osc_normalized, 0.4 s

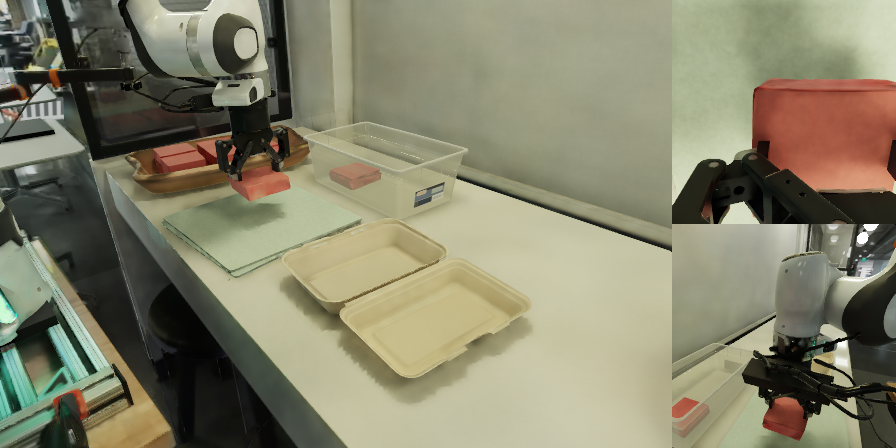R 462 59 80, 0 0 -100, 99 -10 0, 78. Camera 25 -689 409, 58 68 -45, 75 -66 -5

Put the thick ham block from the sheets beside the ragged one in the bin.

[0.230, -0.059, 0.240, 0.000, 0.000, 0.000, 0.14]
